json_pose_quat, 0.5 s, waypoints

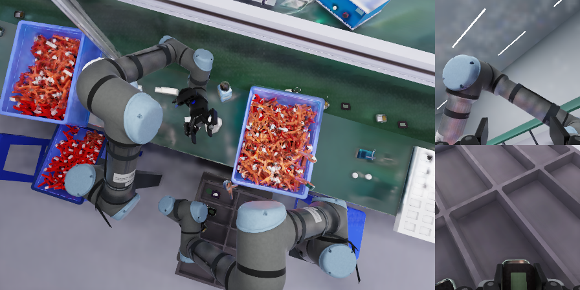R -116 7 -128, -34 -52 -79, -84 54 0, 36. L 267 96 253, -84 -37 39, -53 72 -45, 67. Camera 149 1 1008, 15 4 -99, 29 -96 0
{"right": {"position": [-0.116, 0.007, -0.128], "rotation": [0.287, 0.453, -0.830, 0.155], "gripper": 0.036}, "left": {"position": [0.267, 0.096, 0.253], "rotation": [0.746, -0.027, -0.549, 0.376], "gripper": 0.067}}

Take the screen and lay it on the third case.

{"right": {"position": [-0.123, -0.001, -0.148], "rotation": [0.287, 0.454, -0.829, 0.154], "gripper": 0.000}, "left": {"rotation": [0.746, -0.025, -0.548, 0.377], "gripper": 0.068}}
